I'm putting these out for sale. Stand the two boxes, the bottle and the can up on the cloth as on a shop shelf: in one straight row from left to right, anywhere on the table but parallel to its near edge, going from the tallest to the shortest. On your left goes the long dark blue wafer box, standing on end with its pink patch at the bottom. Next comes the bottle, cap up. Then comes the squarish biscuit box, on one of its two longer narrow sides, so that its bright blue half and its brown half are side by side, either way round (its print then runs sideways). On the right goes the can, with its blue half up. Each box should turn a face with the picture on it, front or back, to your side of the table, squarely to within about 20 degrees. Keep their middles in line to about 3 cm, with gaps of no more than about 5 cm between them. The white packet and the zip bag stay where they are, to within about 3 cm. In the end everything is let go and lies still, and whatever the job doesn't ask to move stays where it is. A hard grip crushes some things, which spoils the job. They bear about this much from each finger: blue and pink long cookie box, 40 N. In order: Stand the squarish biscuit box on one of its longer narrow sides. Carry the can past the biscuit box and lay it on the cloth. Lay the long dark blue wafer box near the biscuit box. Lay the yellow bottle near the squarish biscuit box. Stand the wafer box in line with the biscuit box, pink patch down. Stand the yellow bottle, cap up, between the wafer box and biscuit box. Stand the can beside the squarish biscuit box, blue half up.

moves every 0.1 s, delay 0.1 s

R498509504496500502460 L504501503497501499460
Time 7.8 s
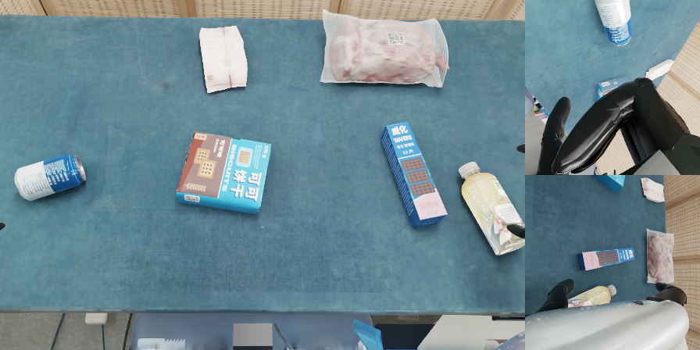C562 R593653325461575554500441581104e617591248 L403660326548574548492449586102e378592252

R495517509493501503460 L508503505493502498460
R483524518490501504460 L519507514489503497460
R471527525489501506460 L529511521486504496460
R458528531488501508460 L539513527485506495460
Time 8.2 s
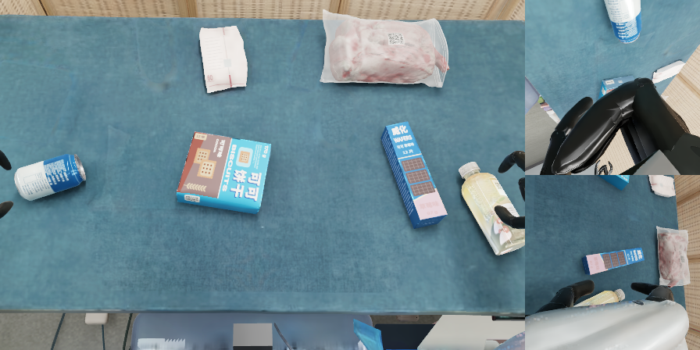C562 R589661330460579546503451587038e617592253 L407663330551577537493461592035e379587257

R453528533487501508478 L542514530485506496481
R448526533487501509500 L544515531486505497500
R447524532488501508500 L545515531486505496500
R445523530488501508500 L546516531486505496500
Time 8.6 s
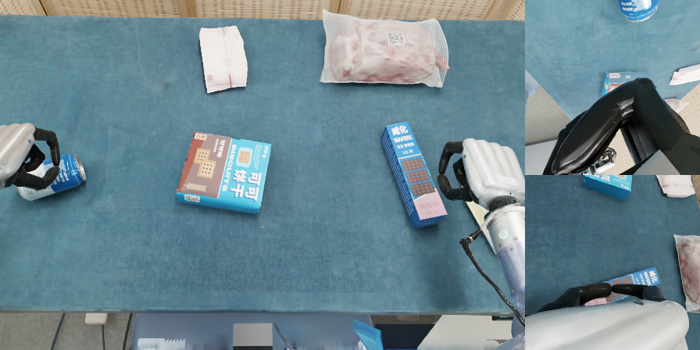C562 R571673343453583532509469595000e613600267 L423670342558580517497482598000e382583272

R444522530488501508500 L545517531487505497500
R443521528488502508500 L544518531488505497500
R443520527488502508500 L543519531488505498500
R442519526488501508500 L543520532488504498500
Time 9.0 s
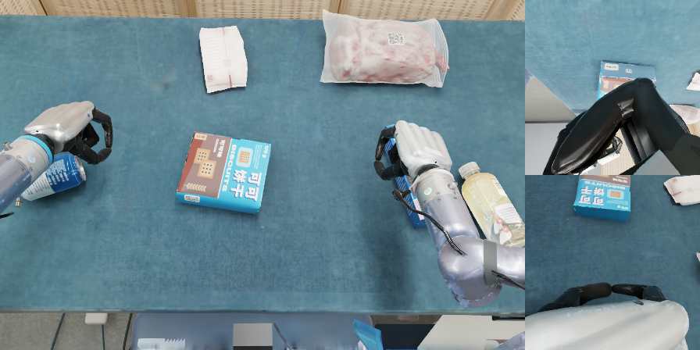C562 R548683354446582518514488598000e601607285 L439678355562579498502501600000e391583289

R443518525488501507500 L543520532488504498500
R443517523487501508500 L540523530488504498500
R443516521487502508500 L537525528488504498500
R452512518489501507500 L529525523492503499500
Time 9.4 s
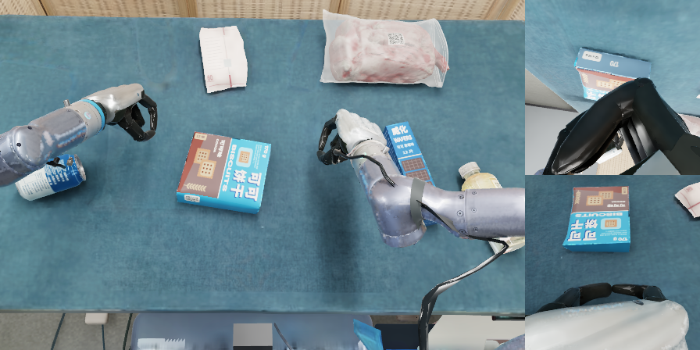C562 R525691363438578504516508598000e585610299 L454686368564575482507518598000e405586303

R460510515490500507500 L523523519495502500500
R476508513492501505500 L514519511497501500500
R485506510494500504500 L508514507
R494503505497500502500 L503507503
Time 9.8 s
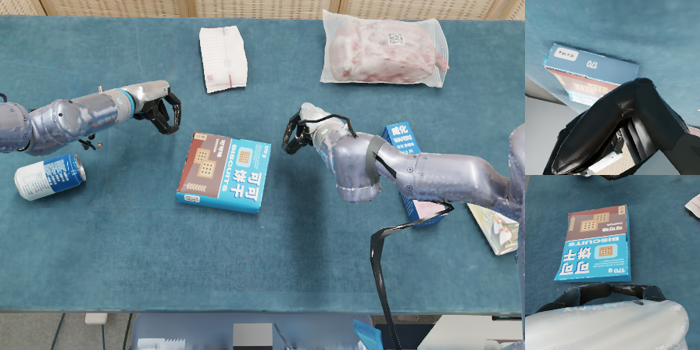C562 R511695368432573494515523596000e573610305 L462694376564573476510524597000e415594308

R497500502 L501503501
R498500500
hold
hold
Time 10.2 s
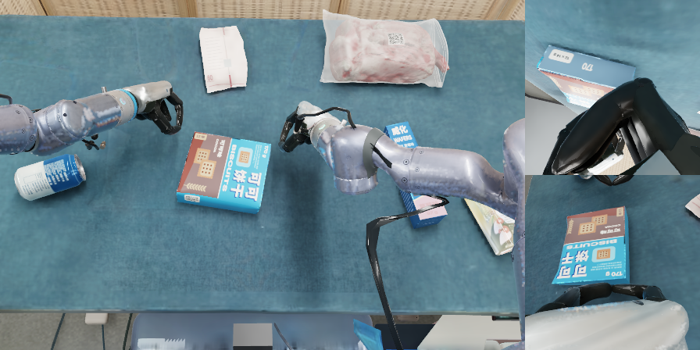C562 R510696369431572492515524596000e571610306 L462696376564573476510524597000e416596309

hold
R499503500 L501504499
R499507500 L501507499
R500514500 L501515499
R501520499 L501521499
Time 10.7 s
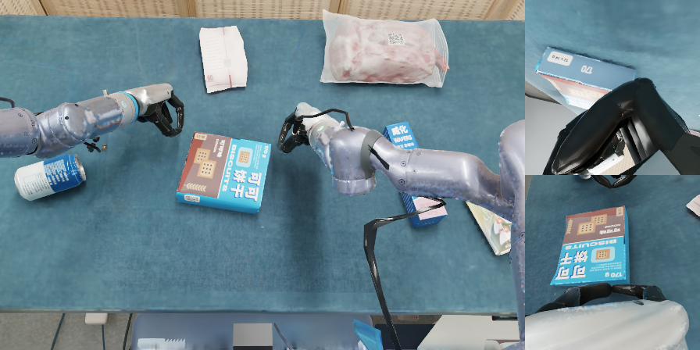C562 R509697369431572492515524596000e570611306 L462698376564573476510524597000e416598308

R501526499 L502526497
R500527500 L502527498
R498521500 L505521498
R495515501 L508515497
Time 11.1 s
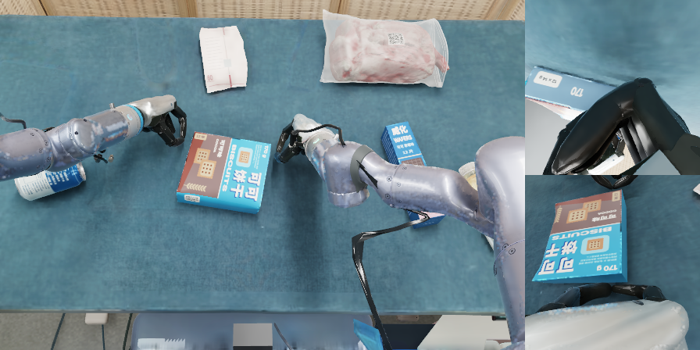C562 R509707369431572492515525596000e567617304 L463707376563573476510524597000e418608306

R493507502 L510508497
R491503501 L510503498
R495501501 L506500500
L503500500
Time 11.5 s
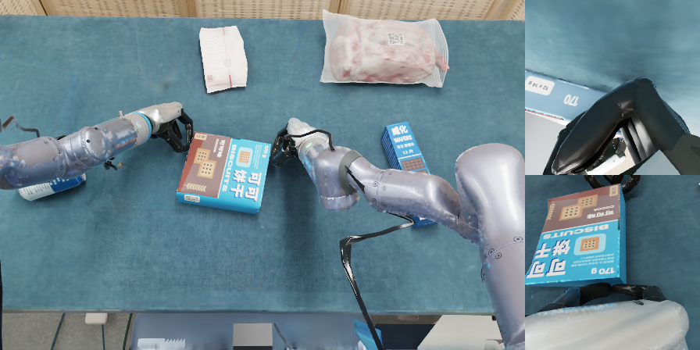C562 R506710369431572492515524596000e563619303 L466710375564573475509524597000e420611305

hold
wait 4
L502500500
hold
hold
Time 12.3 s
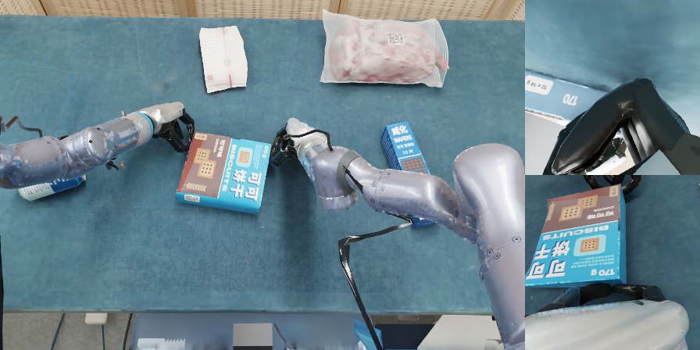C562 R506710369431572492515524596000e563620303 L466710375564573476509524597000e421611306

hold
L501500499
hold
hold
hold
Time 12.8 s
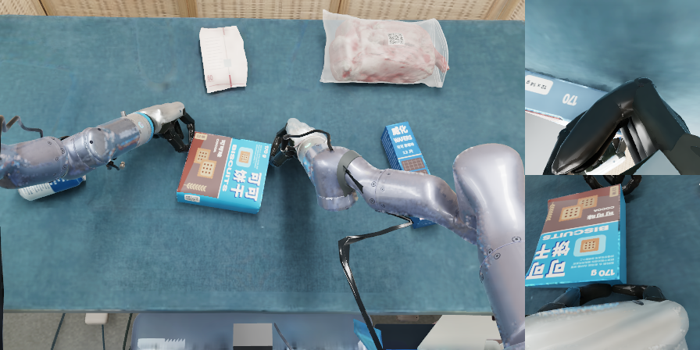C562 R506710369431572492515524596000e563619303 L466710375564573476509524597000e421611306

hold
R500491501501500501500 L501491499
R500482501 L501482499
R503473506501498501500 L502473504501499500500
R505468509500496500500 L504468507501497500500
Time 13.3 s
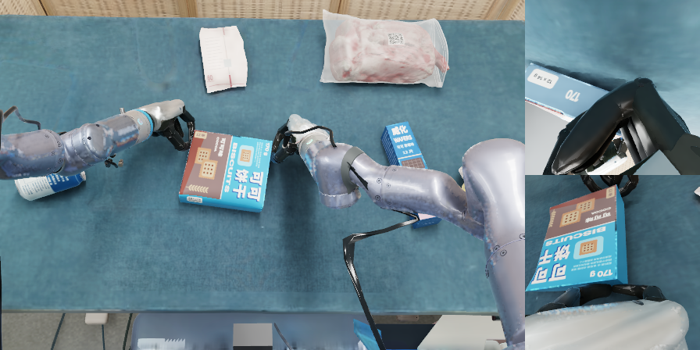C562 R507706370431572493515524596000e565617304 L467706375564573475509525597000e421605308

R508467514500495500500 L507467509501496500500
R508468516500494501500 L509468510501495500500
R509471512503494501500 L510470506504494500500
R509473507506494500500 L510472502507495500500
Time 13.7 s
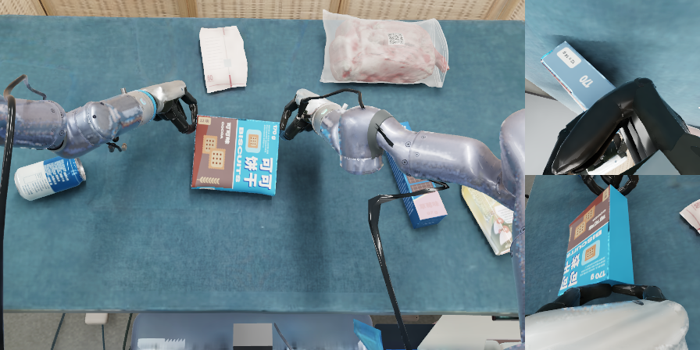C562 R510693375432572489508523597000e571607307 L470693377566572481503524597000e425592312

R507481500511495500500 L508479498512497500500
R505484499516497500500 L506484497516497500500
R504490494517497499500 L506488494517497499500
R503491493517497499500 L505490492517498498500
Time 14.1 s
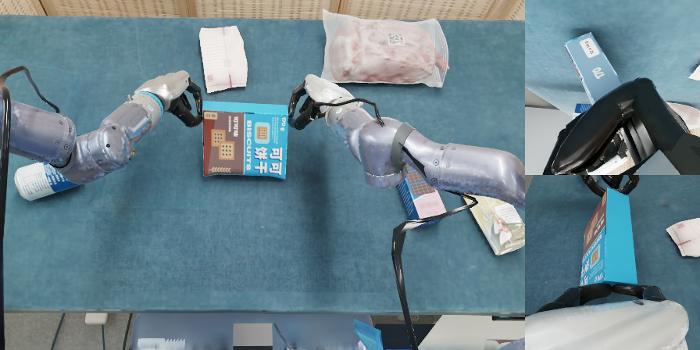C562 R514685376433574498503506600000e580609303 L474685376566575497498506600000e426589313

R503493490517498499500 L504493489518499498500
R502495488517499499500 L503495487518499499500
R500497484517499499500 L502498483517499499500
R499499482516499499500 L501499482516499499500
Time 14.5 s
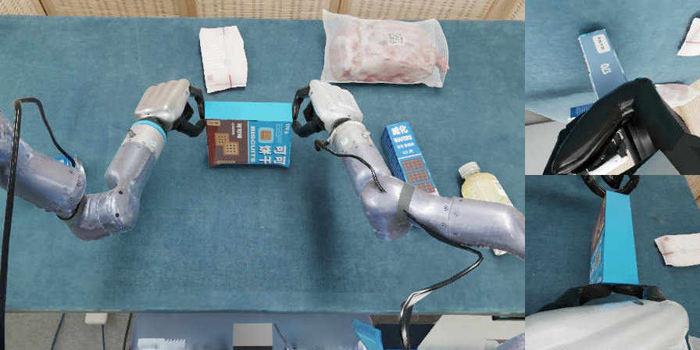C562 R515682373433572515501480598000e584621293 L475682372567572517496480598000e425600311

R499500487510499500500 L500500488510499500500
R499502490508499500500 L500501491508500500500
R499501491509500499500 L501500492510501499500
R498504489508500499500 L500503490509500499500
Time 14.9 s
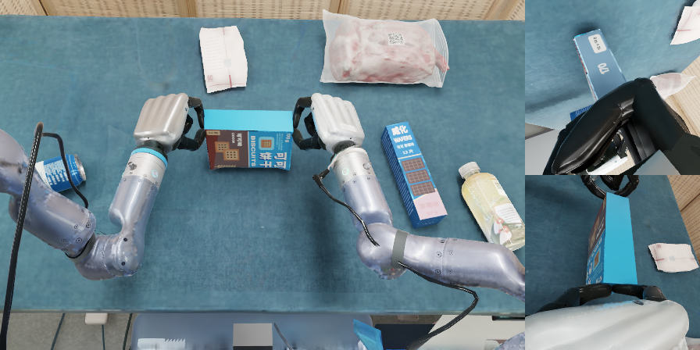C562 R515682368432569526501465594000e584629286 L475682367567568529495465594000e426611308

R499502491508500499500 L501502491507500500500
R500502494505499499500 L501501494505500500500
R499504495503499499500e497501502 L500502496503500500500
R498506496e495501503 L500505497503500500500
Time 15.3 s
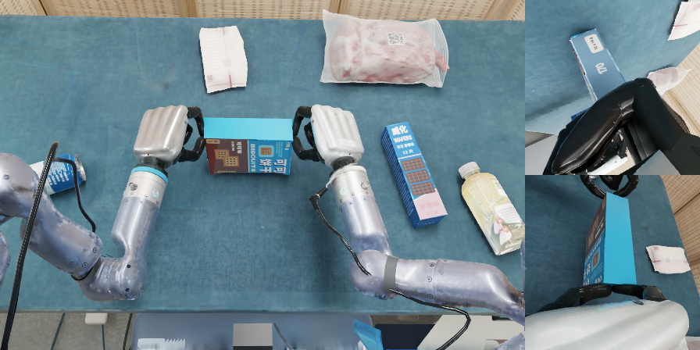C562 R515683365432566533501457590000e582633283 L475683365567566535495457590000e428618304

R497507496502499499500 L500506497503500500500
R497506496 L501506497
R498504496 L501503498
R498503497 L501501498
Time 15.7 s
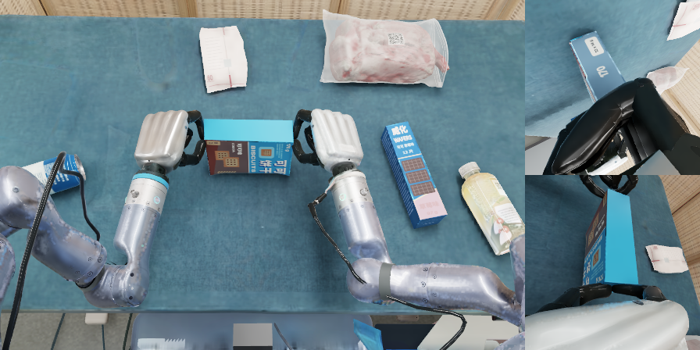C562 R515684365433566535501454589000e581634283 L475685364567565537495455589000e429621303

R497502497
R497502497
R497502497
R498502498
R498501498
R498501498
R498501498
R498501498
R498501499
R498501499
R504501499 L494500500
R510501499 L488500500
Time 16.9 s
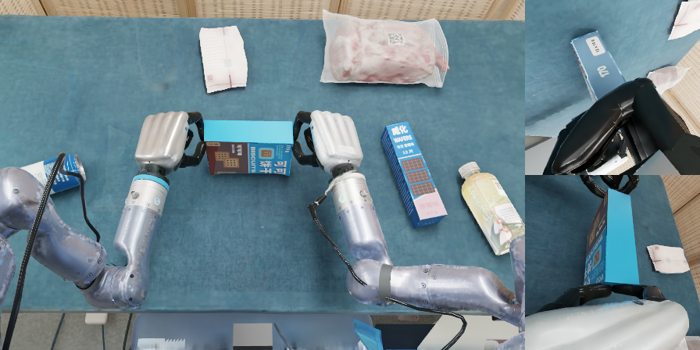C562 R515685364433566534501454589000e581634283 L475685363567565537495455589000e428622302

R512500499 L487499501
R512497501 L488498503
R508487496 L492488497
R505478490 L493478491
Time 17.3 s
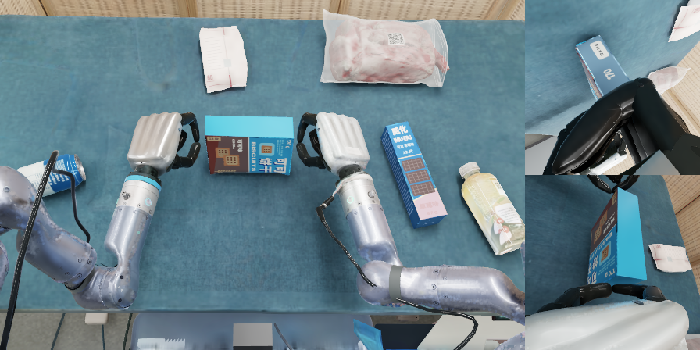C562 R517684363432566533499455589000e584632282 L473684362567565536496455589000e426620302

R504484494 L495483495
R505495500 L496493501
R506500502 L497498503
R505499502 L497498503
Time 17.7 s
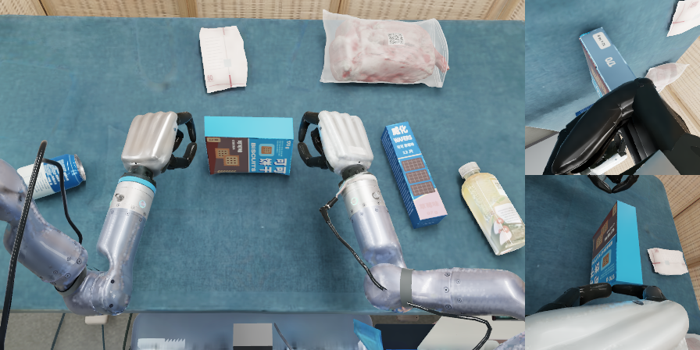C562 R517679360432566532499455589000e587630281 L472680360567565536496455589000e424618303

R505499502 L497498503
R505499502 L497498503
R504499502 L498499502
R502500501 L499499501
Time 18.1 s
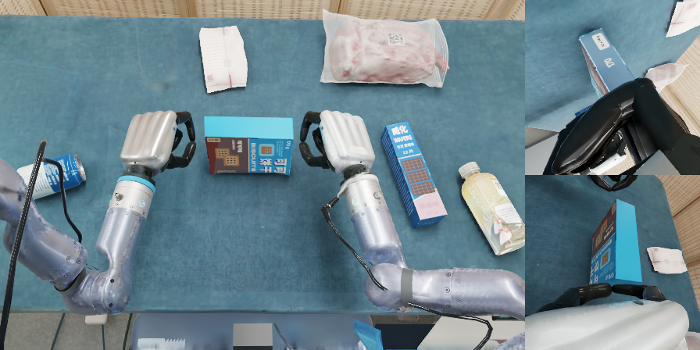C562 R518679360432566533500455589000e587630281 L472680360567565536496455589000e424618304

hold
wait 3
R511496500501500500540 L493498503500498501540
R522493501501500500540 L486497505499496502540
R532495504496507498540 L475504507496493507540
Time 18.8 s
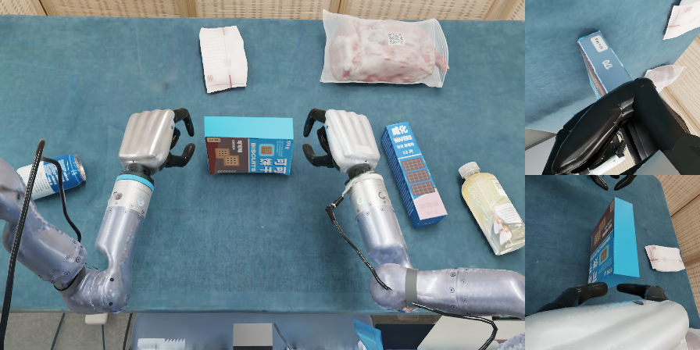C562 R522678361433565534500454589021e589629281 L470679361566566537494455589022e423617304

R534498506490514497540 L468512508494491511540
R534499507488520499540 L461517507491490512540
R535501506488524499533 L456519505490490513532
R532504503488525501519 L452516502489490514518
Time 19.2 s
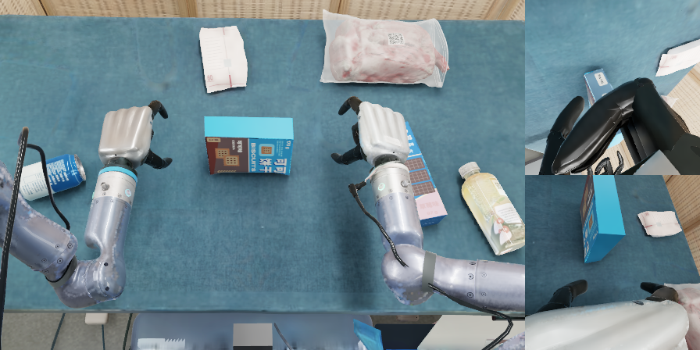C562 R537679364446575539518466592076e592627281 L455685363549579537489463592078e420612305

R530506502488525502508 L451514500489491513508
R531509500488525502500 L451509498489491512500
R531510498488525503500 L449507496488491512500
R533513496489526503500 L450503494488491511500
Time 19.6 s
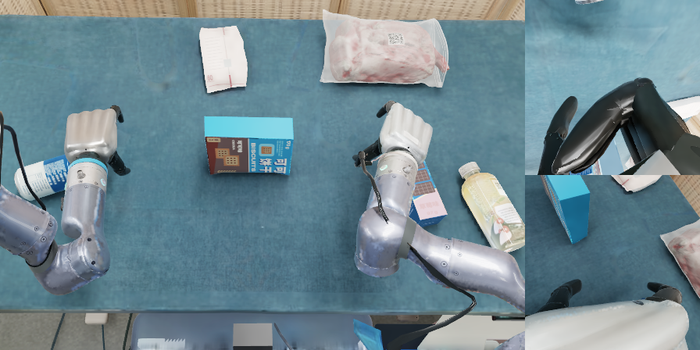C562 R551682364460582541551482584087e584631284 L435690362527592528482476596088e416605306

R533514496490527504500 L450500493488492511500
R533516493491526505500e483496516 L451498492488493510500
R533516493493525505500e487493516 L452497491488493510500
R530513494496522502500 L460499492490496509500
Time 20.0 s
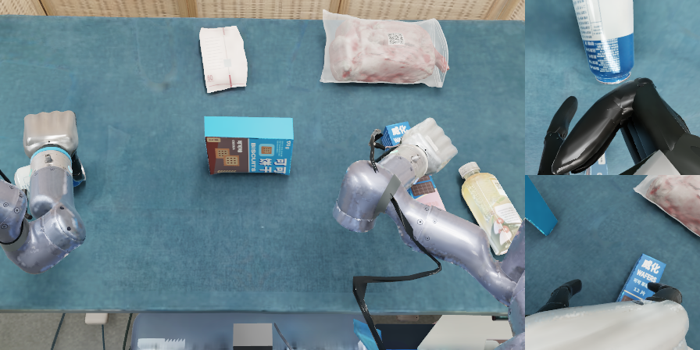C562 R565689362471586542579497561087e576632288 L414691358510599512474490596088e411596306

R525511495498519501500 L468502493491498507500
R516508496499512500500 L480507496493499505500
R513504499500507500500 L489509500497500503500
R505502501500503500500e501494506 L497507500
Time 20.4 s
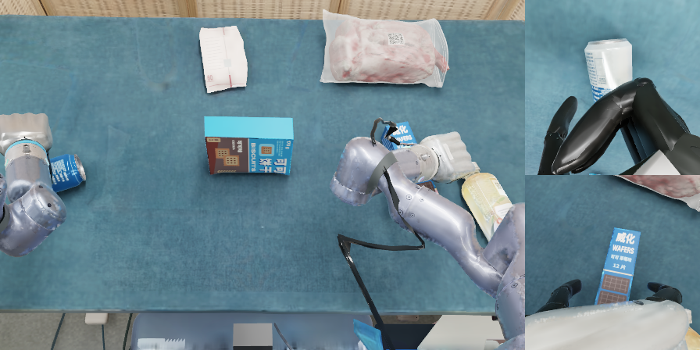C562 R575693360480587545591499541087e572631291 L403692356500600502471498596088e410590306

R500500501e502494505 L499504498
R499499502 L499502498
L499502498
L499501498
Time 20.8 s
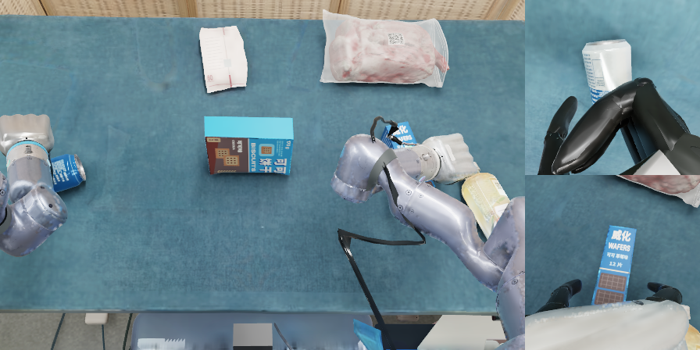C562 R575693360481587546592499539087e572630292 L403693356500600501472499596088e410591306

hold
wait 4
R500502500 L500503500499499499500
R500505500501500501500 L500506499
R499506500 L500506500
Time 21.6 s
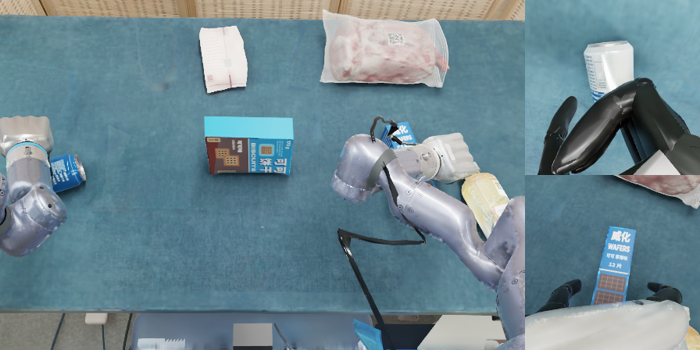C562 R575694361481587546592499539087e572630293 L402694356500600500472500596088e410592306

R499507498 L502507499
R500507499e501496504 L502507500
R500507499e502494505 L502506499
R500505500 L501505500
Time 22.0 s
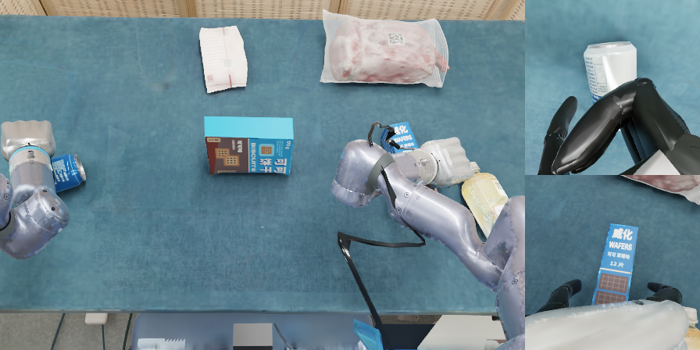C562 R575696360480586547592500539087e572630293 L403697355500600500471500596088e411594306

R500506500 L501506500
R499506500 L501506499
R498507499 L501507499
R499507500 L500507500
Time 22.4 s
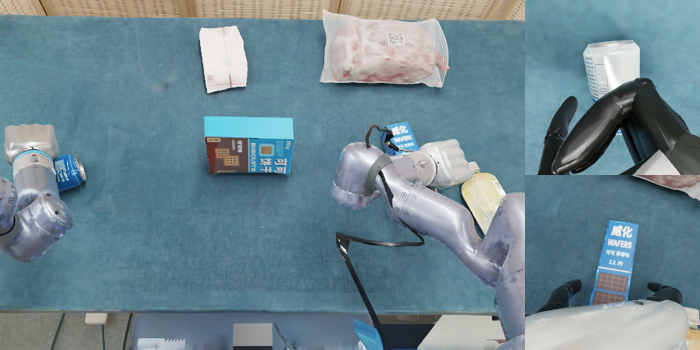C562 R575698361480586547592500539087e571629293 L403699355501600500471500596088e411596306

R499506500e500496504 L500505500
R499506500e500495505 L501506500
R500506500 L500507500
R501505499 L500506500
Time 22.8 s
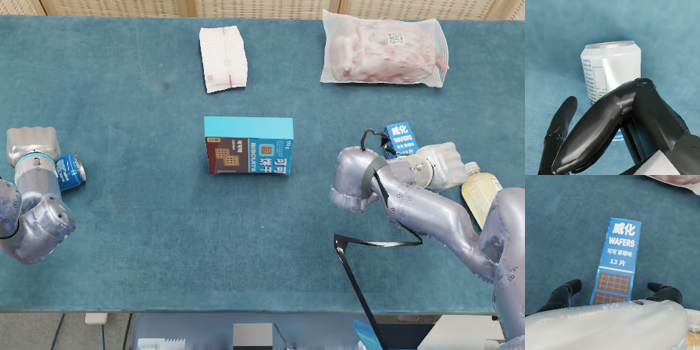C562 R575701361480586547592500539087e570629294 L403701355500600500471500596088e411599306

R499505499 L500505500
R499506499 L501505500
R499507500 L501506500
R499506500e498496504 L501507500
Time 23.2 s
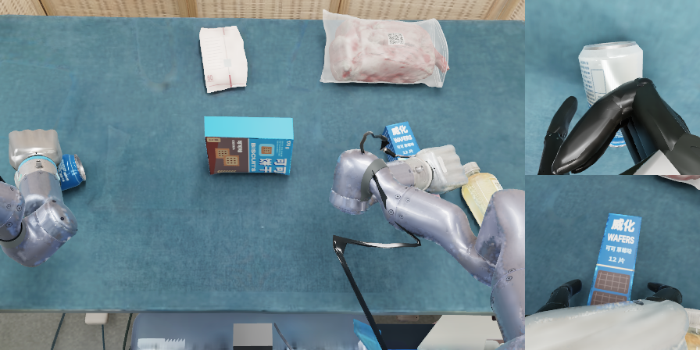C562 R575703361480586547592500539087e570629294 L403703355500600500471500596088e412601305

R500500500 L500500500
R500500500 L500500500500500500500
L500500501
R499502499
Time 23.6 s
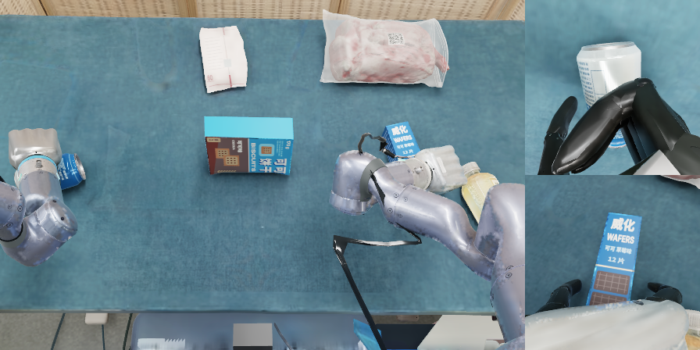C562 R575704361480586547592500539087e569628295 L402703356500600501471499596088e412601305

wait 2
R499502499
R498503498
R499504499
R499505499
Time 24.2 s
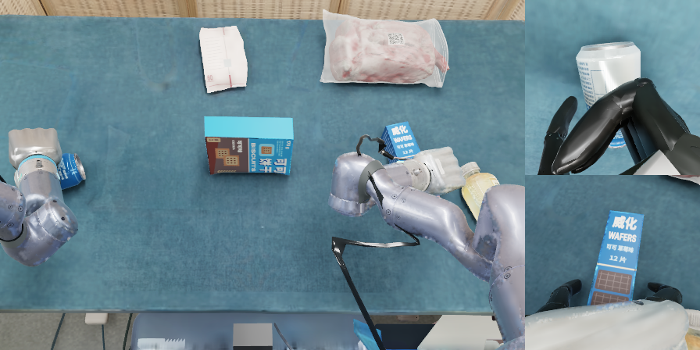C562 R575705360480586547592500539087e569628295 L402703356500600501471499596088e412601305

R499506499
R500500500
R500500500500500500500
R500500499
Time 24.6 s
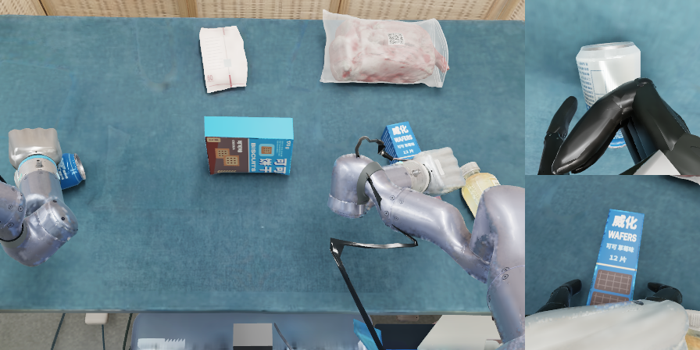C562 R575705361481586547592499539087e568629295 L402703356500600501471499596088e412601305

hold
hold
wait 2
R500500499500500500460 L500500500500500500460
R500501499500500500460 L500500500500500500460
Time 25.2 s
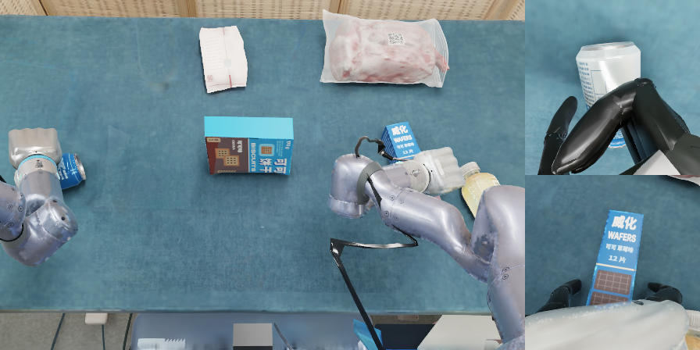C562 R575705361481586547592499539079e568629295 L402703356500600501471499596080e412601305

R500501500500500500460 L500500500500500500460
R500500500500500500460 L501500500500500500460
R500500500500500500460 L501500500500500500460
R500500500500500500460 L500500500500500500460
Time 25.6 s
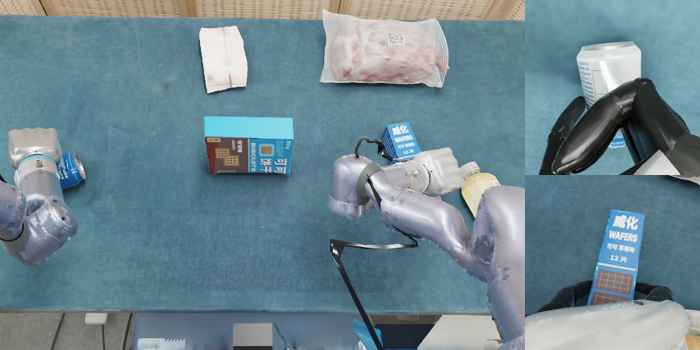C562 R575705361481586547592499539046e568629295 L402703356500600501471499596064e412601305

R500500500500500500460
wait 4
R501496500 L506494497500503500490
R502493501 L512488494500506500490
R503487502 L521484493501509500490
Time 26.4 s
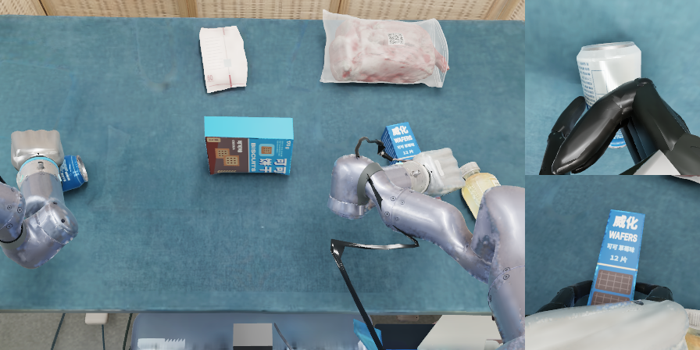C562 R575705360481586547592499539046e569629295 L405703354501600500474501597064e412600305

R502484503500499500490 L525482495502511501490
R502487502 L521486496501509501490
R501487502501498500490 L522490496501509501490
R500485501500497500490e511488505 L527490496502511501490
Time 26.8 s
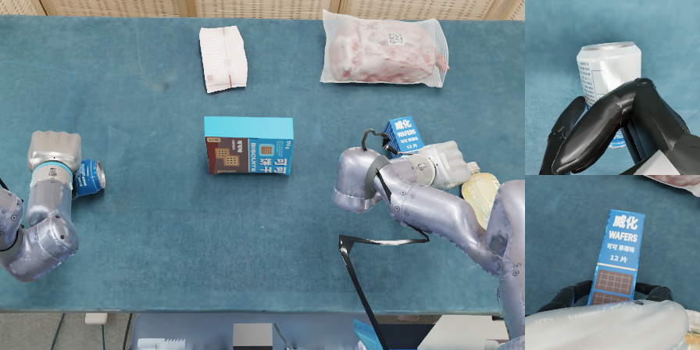C562 R575700361480586546591500541046e572626296 L415698351501600499488501599064e412597306

R500483502500496499490e511487505 L532491495502513500490
R498483502501496499490 L533494494501512500490
R496483502501496500490 L532495495501512501490
R498483502500496499490 L534496496501513500490
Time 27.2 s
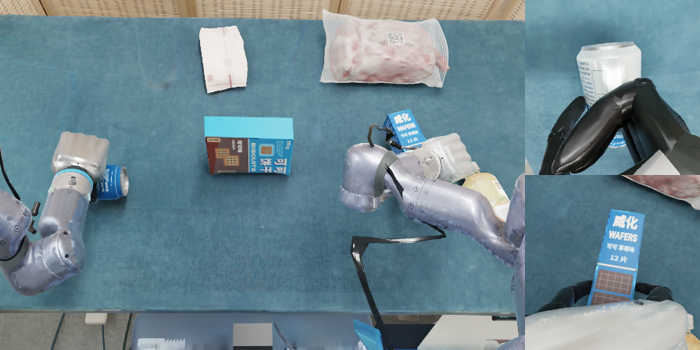C562 R574694361477586545589500546046e576622297 L428696348500600500505500600064e415597308

R497484502501495500490 L534497495501513500490
R495484501501495500490 L533497495502512500490
R495484500500495499490 L534497495502512500490
R495486501500496500490 L534498496501512500490
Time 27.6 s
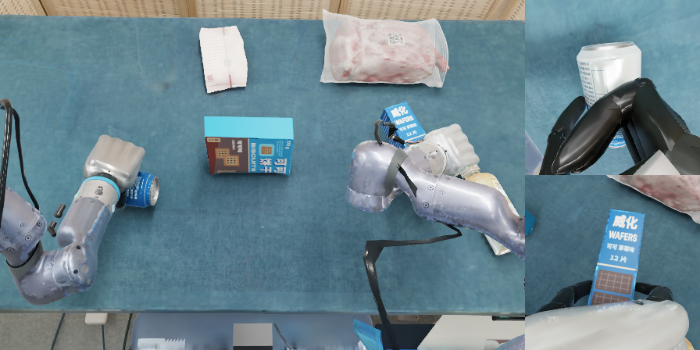C562 R573688361474586543586499552046e580619297 L442696345500600500523500597064e419599309

R495488501501496500490 L535498496501513500490
R495489501501497500490 L534499496501513500490
R498493501 L535500495501512500490
R500497502 L535499495501512500490
